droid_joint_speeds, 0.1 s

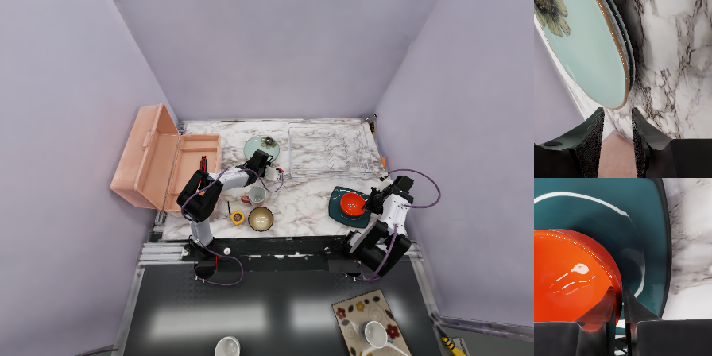R joints -41 63 39 -46 -17 -12, 176 -398 66, 42 1 -91, -38 -90 -19, 6. L joints -37 104 60 -1 -13 76, 415 97 66, 68 -21 -70, -67 20 -71, 26. Camera -167 41 950, 49 0 -87, -1 -100 0

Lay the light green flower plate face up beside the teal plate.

[0.00, 0.00, 0.00, 0.00, 0.00, 0.00, 1.00, 0.01, -0.01, 0.01, -0.01, 0.01, 0.01, 0.72]
